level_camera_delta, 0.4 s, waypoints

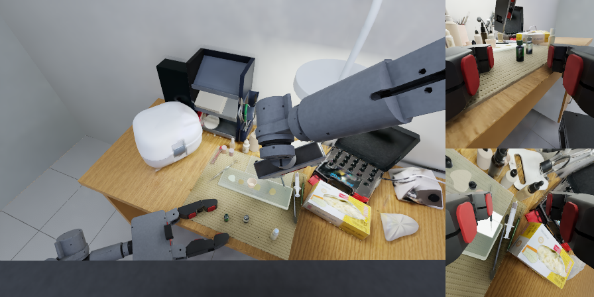R 272 653 461, 39 78 48, 88 -47 5, 106. L -16 734 288, 95 4 30, 30 6 -95, 106. Base. Head 0 50. Camera 759, 0 76 65, 100 0 0

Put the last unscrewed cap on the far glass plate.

R517504501546567529500 L500500500500500500499 B500500500
